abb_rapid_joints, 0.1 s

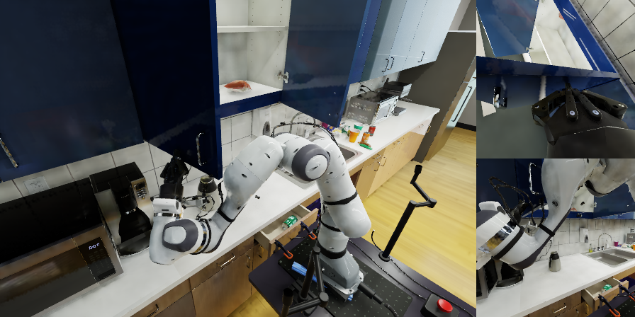R joints 55 28 19 -105 -120 45 73, 416 435 605, 59 -51 62, 80 35 -48, 0. Camera -247 695 994, 67 -54 -52, -63 -78 0
MoveAbsJ [54.5,27.6,18.6,-104.7,-120.1,45.4,73.0], vmax, fine, tool0;
g_MoveTo 0.0;

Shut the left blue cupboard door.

MoveAbsJ [51.2,19.1,18.7,-117.1,-118.2,46.3,78.1], vmax, fine, tool0;
g_MoveTo 0.2;
